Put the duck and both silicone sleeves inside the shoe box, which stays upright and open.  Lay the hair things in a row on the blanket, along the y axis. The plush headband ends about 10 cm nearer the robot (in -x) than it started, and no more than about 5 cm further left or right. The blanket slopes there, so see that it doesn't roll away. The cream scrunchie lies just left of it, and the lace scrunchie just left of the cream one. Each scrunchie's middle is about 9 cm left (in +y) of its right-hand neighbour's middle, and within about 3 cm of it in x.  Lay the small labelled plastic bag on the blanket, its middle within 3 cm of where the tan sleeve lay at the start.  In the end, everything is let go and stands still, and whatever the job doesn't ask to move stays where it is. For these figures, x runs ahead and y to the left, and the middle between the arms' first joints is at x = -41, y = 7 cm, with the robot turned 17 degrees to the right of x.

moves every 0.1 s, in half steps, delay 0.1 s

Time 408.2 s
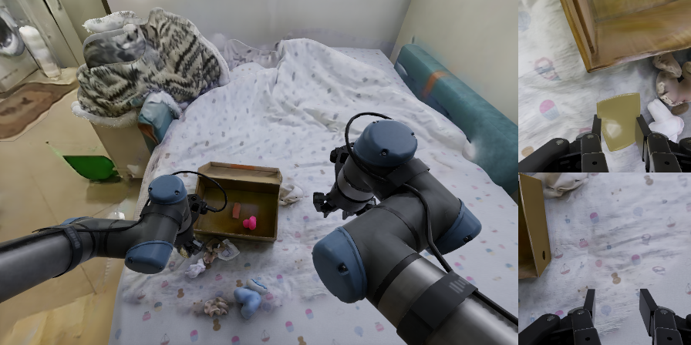C546 R549632341503597526599500487041 L444679339491600503593509465030

L503468504
L502468502
L502468502
L502468502
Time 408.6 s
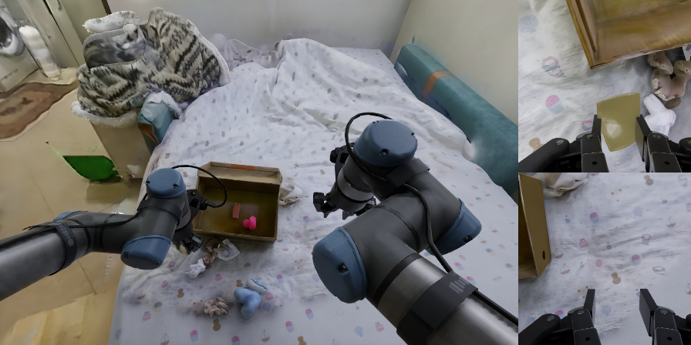C546 R549632341503597526599500487041 L445673339491600503593509465030

L503468504
L502468502
L502468502
L502478502
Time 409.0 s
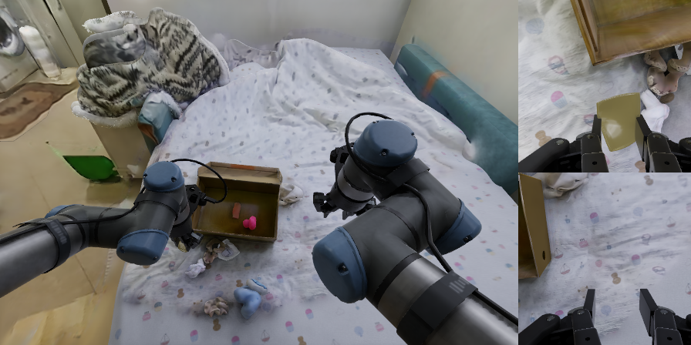C546 R549632341503597526599500487041 L445668339491600503593509465030

L501490504
L501498504
hold
hold
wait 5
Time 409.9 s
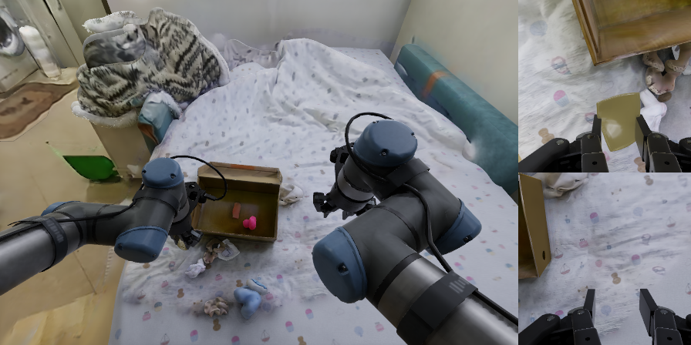C546 R549632341503597526599500487041 L445666339491600503593510465030

L513496514506496499490
L544488553519484493490
L586476595536472486490
L618466617547464476490
L622464605544468474490
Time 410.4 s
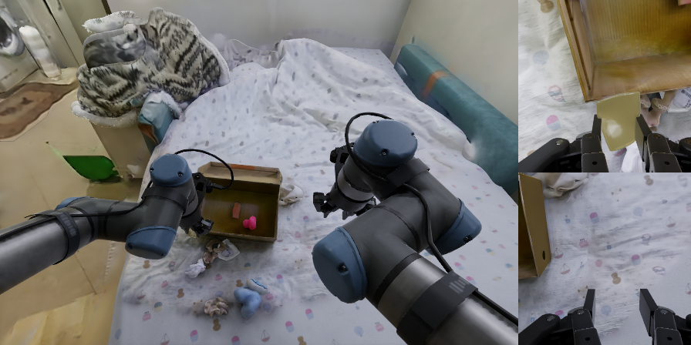C546 R549632341503597526599500487041 L455663350495598517597509477030

L592472571531476478490
L546486531514490489490
L513496506
hold
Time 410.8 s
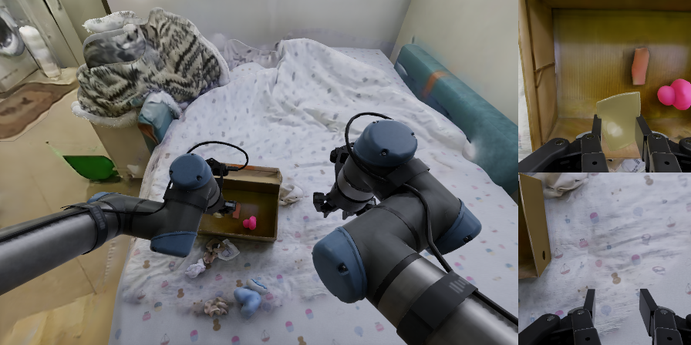C546 R549632341503597526599500487041 L469659362503594534600501490030

hold
hold
L500532514
L502604544
L499674565
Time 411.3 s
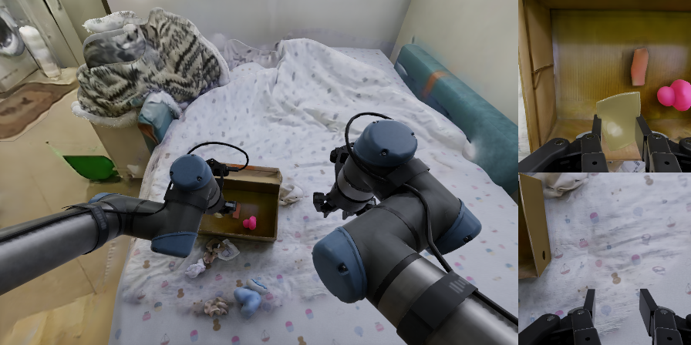C546 R549632341503597526599500487041 L469662364503594534600500490030

L497670553
L496596525
L499528506
hold
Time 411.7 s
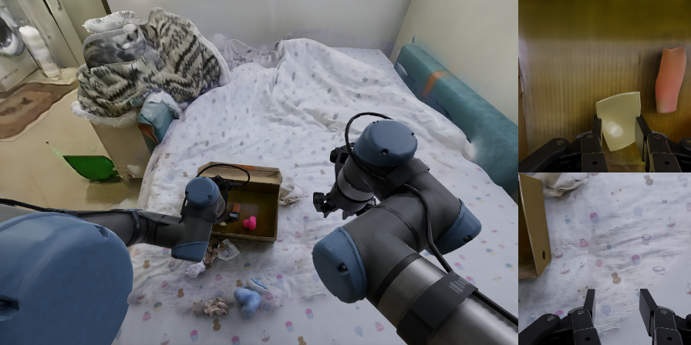C546 R549632341503597526599500487041 L469686372503594534600500490030

hold
hold
L500500502500500500516
L500500500500500500516
L500500500500500500516
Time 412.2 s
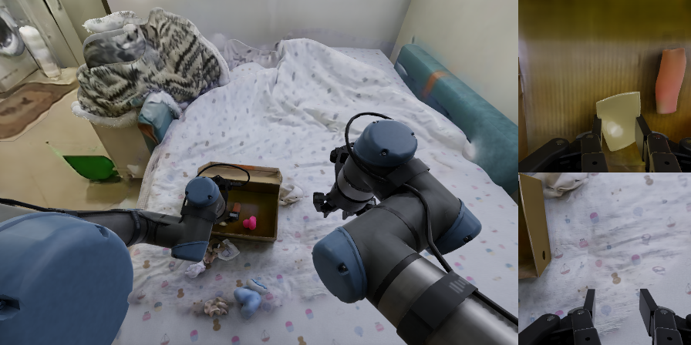C546 R549632341503597526599500487041 L469686372503594534600500490034

L500500500500500500509
L500500500
hold
hold
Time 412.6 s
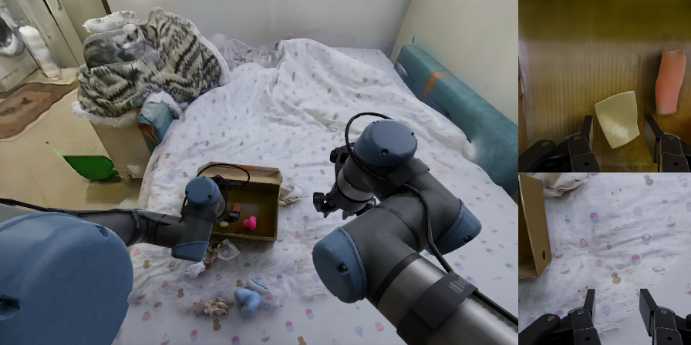C546 R549632341503597526599500487041 L469686372503594534600500490046

hold
hold
hold
L500500500
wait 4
L501468492
L501396469
L500330441
L499338437
L499412462
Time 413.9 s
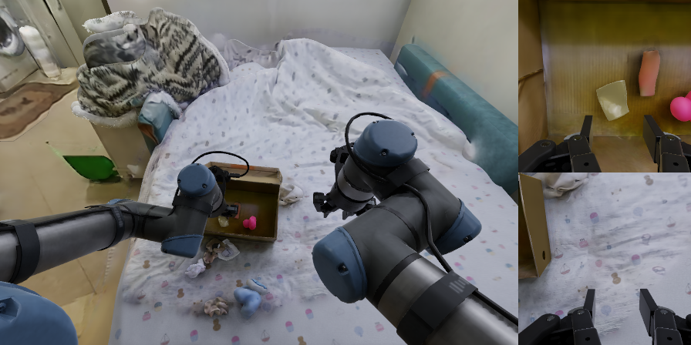C546 R549632341503597526599500487041 L469667366503594534600500490046

L500476488
hold
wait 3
L498506488
L489524459502502498500
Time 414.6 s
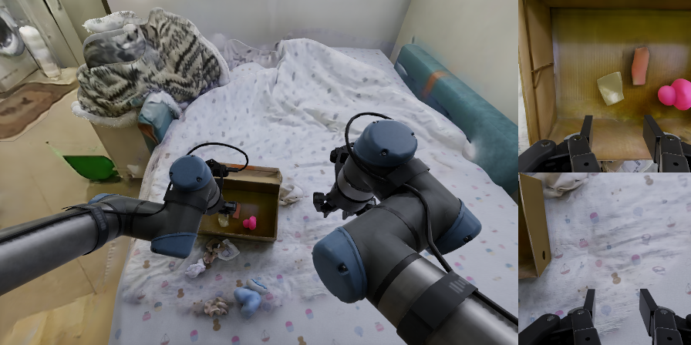C546 R549632341503597526599500487041 L469660362503594534600500490046

L479542425505504495500
L472552399507506493500
L474548399507506493500
L483534424505504495500
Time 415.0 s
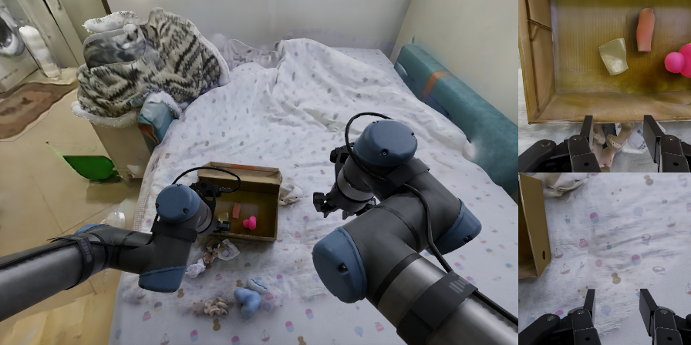C546 R549632341503597526599500487041 L466668349507593536599498488046

L492514465
L499502492
hold
hold
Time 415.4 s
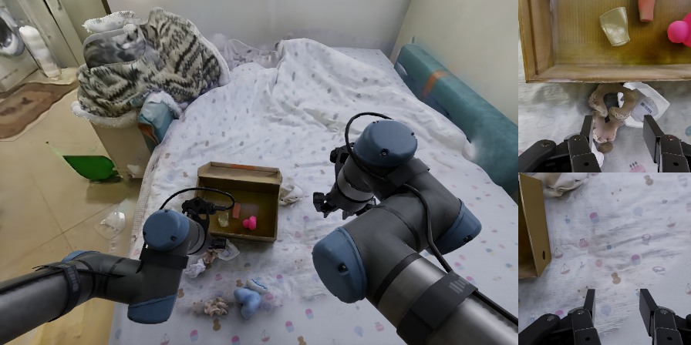C546 R549632341503597526599500487041 L464671342508592538599497486046

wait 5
L501510504500500500517
L502520510502500500517
L502528514502500500533
L502530512502500500521
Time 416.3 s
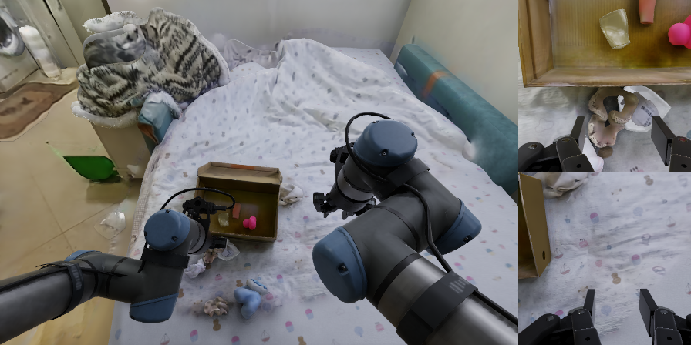C546 R549632341503597526599500487041 L464672343509592539599496486062

L502532510500500500518
L502532510500500500505
L502532510
L502530512
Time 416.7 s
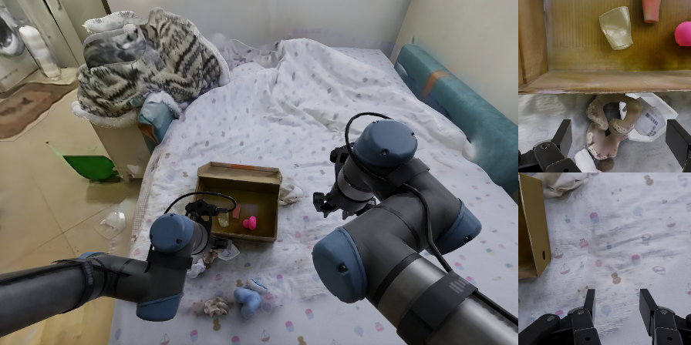C546 R549632341503597526599500487041 L465678345509591539599496486081

L504530511
L504530511
L504532511
L502532512
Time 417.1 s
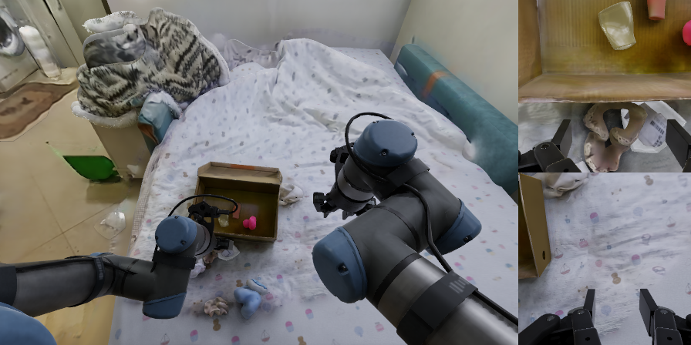C546 R549632341503597526599500487041 L465683347509591539599496486081

L502524510
L501516506
L501512504
L501512504
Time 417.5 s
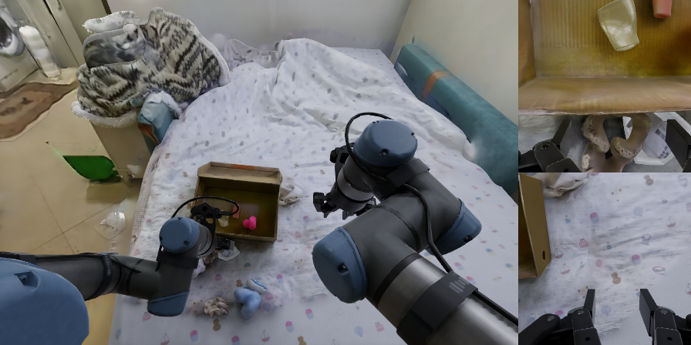C546 R549632341503597526599500487041 L465686349509591539599496486081

L500508502
L500504502
hold
hold
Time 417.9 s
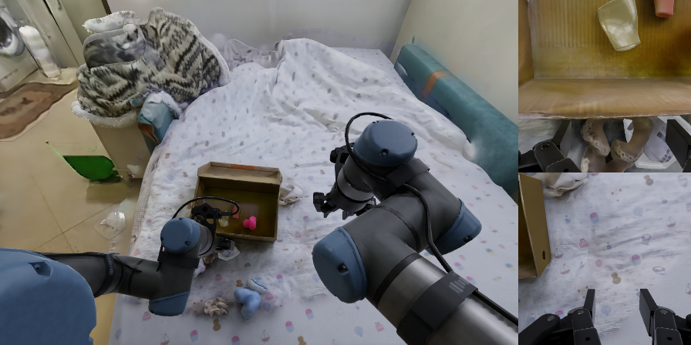C546 R549632341503597526599500487041 L466687349509591539599496486081

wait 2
L500502500500500500465
L500502500500500500465
L500500498500500500466
L500500498500500500483
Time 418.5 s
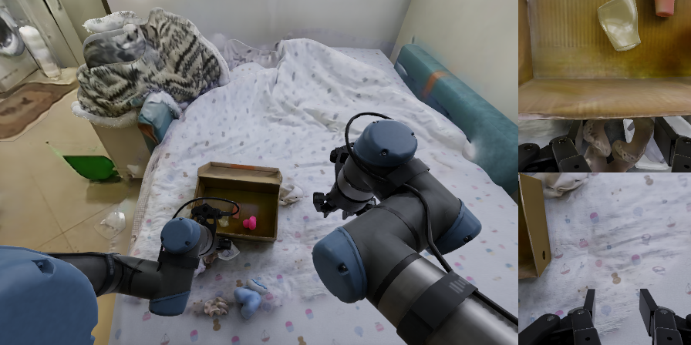C546 R549632341503597526599500487041 L466688350509591540599496486058

L499502496500500500494
L499500496
hold
hold
